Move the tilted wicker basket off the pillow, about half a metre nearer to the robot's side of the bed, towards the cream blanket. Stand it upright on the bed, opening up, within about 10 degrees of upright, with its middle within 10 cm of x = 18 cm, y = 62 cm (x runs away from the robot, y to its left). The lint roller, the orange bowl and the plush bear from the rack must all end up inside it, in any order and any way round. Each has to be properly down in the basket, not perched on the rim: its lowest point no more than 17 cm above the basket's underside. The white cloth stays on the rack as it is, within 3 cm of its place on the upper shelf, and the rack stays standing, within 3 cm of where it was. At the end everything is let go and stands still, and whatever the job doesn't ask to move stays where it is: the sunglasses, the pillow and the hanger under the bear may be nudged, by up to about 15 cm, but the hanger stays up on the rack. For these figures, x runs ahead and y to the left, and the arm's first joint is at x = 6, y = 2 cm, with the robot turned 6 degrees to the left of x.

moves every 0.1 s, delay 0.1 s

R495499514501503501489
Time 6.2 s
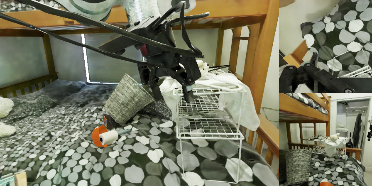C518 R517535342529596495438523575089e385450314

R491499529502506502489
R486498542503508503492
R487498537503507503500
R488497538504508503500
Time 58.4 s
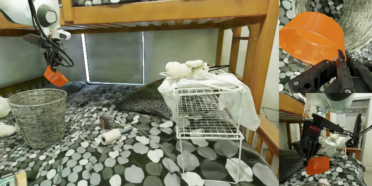C518 R384536474482597514418477552006e394452346

R499501503
R499501501
hold
hold
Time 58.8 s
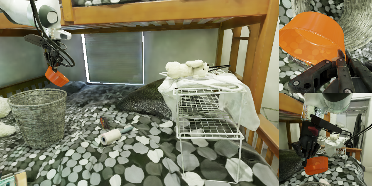C518 R384536475482597514418477552006e395453347

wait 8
R485502499
R471505498501501499494
R458508498
R467508498
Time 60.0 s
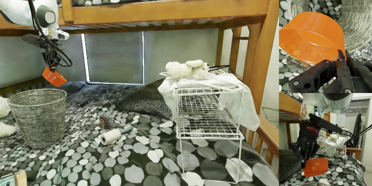C518 R377536475482598513418478553006e394453347

R470517499502500498494
R473524500502501498494
R470531501503501498494
R474541502
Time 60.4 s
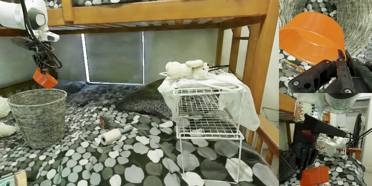C518 R367540474484598513417479552006e392453348

R479548503
R486552503
R493554503
R496554504
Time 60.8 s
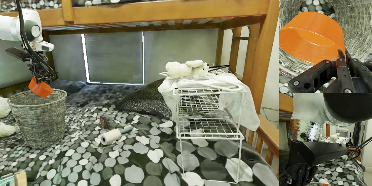C518 R361554474484598514417479552006e392454352

R497554503
R498539503
R497539503
R497540503
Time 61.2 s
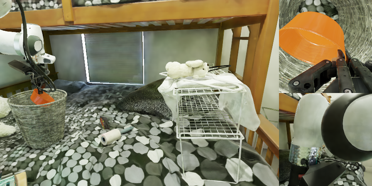C518 R360566474484598513417480552006e392457357

R496546503
R497537502
R497539502
R497541502
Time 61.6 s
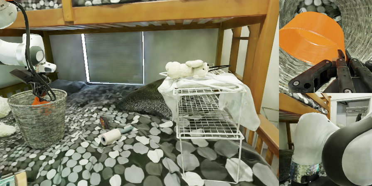C518 R359578474484598514417480552006e393460363

R497547502
R498537502
R499540502
R500542503
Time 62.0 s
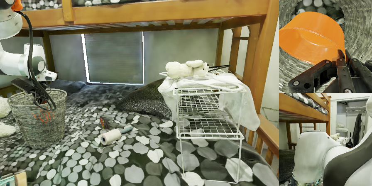C518 R358589474484598513417479552006e393463369

R500544503
R500537502
R499534502
R500529503
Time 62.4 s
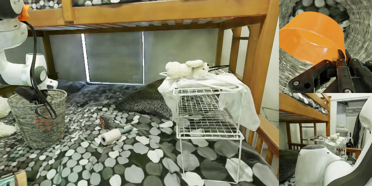C518 R357599474484598513417479552006e393467374

R500525504
R500522504
R500519505
R501516505
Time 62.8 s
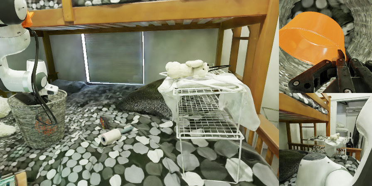C518 R357606473484598513417479552006e393470378

R501515506
R501514506
R501513506
R501513506
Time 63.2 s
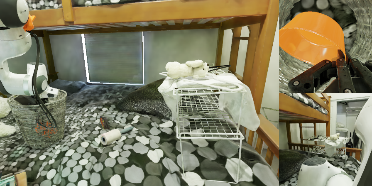C518 R357609473484598513417479552006e392472379

R501510506
R501508506
R502506506
R502505506
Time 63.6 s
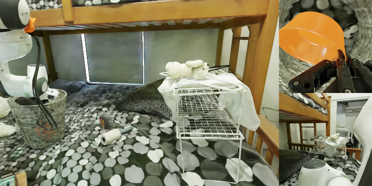C518 R356611473484598513417479552006e392473381

R502504506
R502504506
R501504504
R501503503
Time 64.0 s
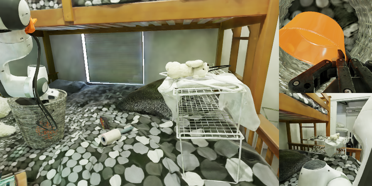C518 R357612474484598515417479552006e392474381

hold
hold
hold
hold
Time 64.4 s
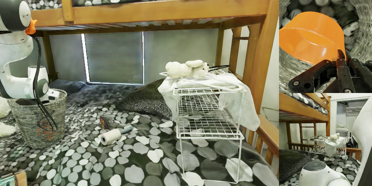C518 R357613475484598516418478552006e392474382

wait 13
R500499499499500500531
R500499499499500500531
R500499499499500500529
R500499499499500500519
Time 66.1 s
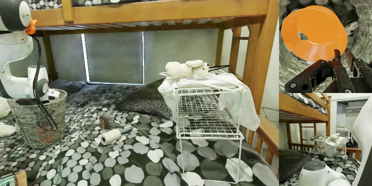C518 R357613475484598516418478552022e392474382

R500499499499500500510
hold
hold
hold
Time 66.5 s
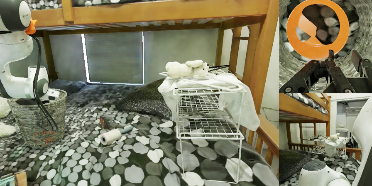C518 R357613475484598515418479552037e392474382

hold
hold
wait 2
R501476499
R503452498
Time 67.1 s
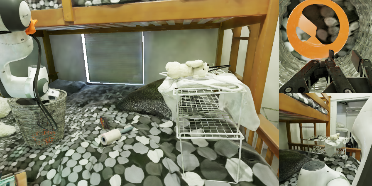C518 R357612475485598515417479552037e392473381

R505431498
R506418497
R507415494
R506418492
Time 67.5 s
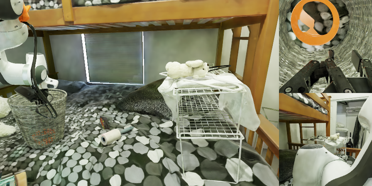C518 R358590476486598515418480553037e393465371

R506422491
R506424492
R515428492501501502500
R523431492501503502500
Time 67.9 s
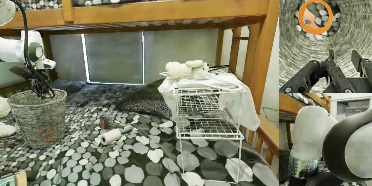C518 R361569475487598515418481554037e392457359

R532447490500505502500
R537462489500506502500
R539473490500506502500
R528486492500504503500
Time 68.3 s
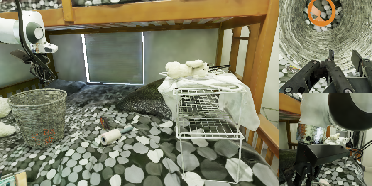C518 R371551472489598516422481560037e392453348

R529492491500505503500
R532495489501506503500
R539495487501508502500
R531497488501506502500
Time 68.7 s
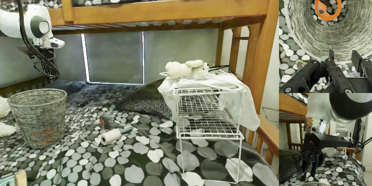C518 R381547471490598516427481566037e393452344

R532495487501506502500
R533494487501507502500
R538493486501509502500
R531496488501507502500
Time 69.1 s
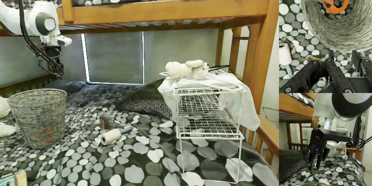C518 R394544468492598517433482573037e394451340

R532496488501508502500
R533495487501509502500
R537494487501510502500
R529496489501508502500
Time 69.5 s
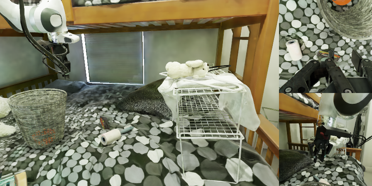C518 R404542465494598517439482577037e394450337

R531496489501508502500
R533496489501509502500
R538494488501510502500
R531496490501508502500
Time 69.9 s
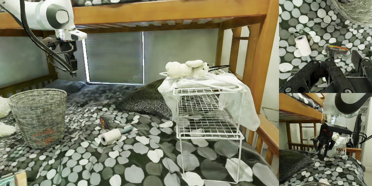C518 R415539462495598518447482583037e395450335

R532495490501508502500
R533495491501508501500
R538493490501510501500
R531495493501508501500
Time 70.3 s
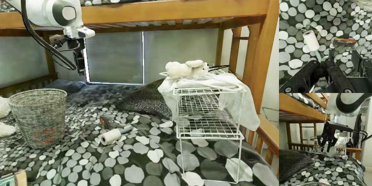C518 R426537459497598518455482587037e395450333

R534494493501508501500
R537493494501508501500
R542491494501509500500
R534493496500507500500
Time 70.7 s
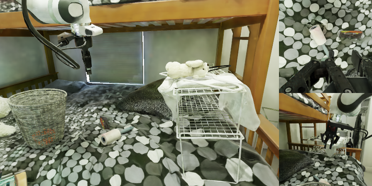C518 R437535455498598519463482591037e396449332

R536493496500508500500
R538493496500508500500
R545492495500509499500
R538495497500507499500
